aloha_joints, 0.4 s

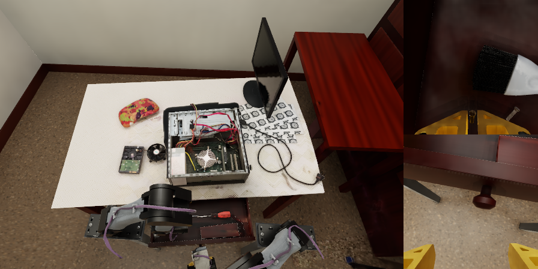R joints 124 142 65 -22 35 110, -94 -6 -11, 55 20 -81, 31 -95 -3, 53. L joints -85 137 24 18 -9 -107, 40 162 -45, 15 10 -98, 37 -93 -3, 3. Camera -110 -12 1003, 52 3 -85, 5 -100 0
[-1.478, 2.389, 0.412, 0.323, -0.155, -1.861, 0.03, 2.170, 2.480, 1.126, -0.389, 0.602, 1.914, 0.57]

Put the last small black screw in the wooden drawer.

[-1.487, 2.395, 0.403, 0.366, -0.164, -1.858, 0.00, 2.182, 2.491, 1.136, -0.465, 0.648, 1.957, 0.57]
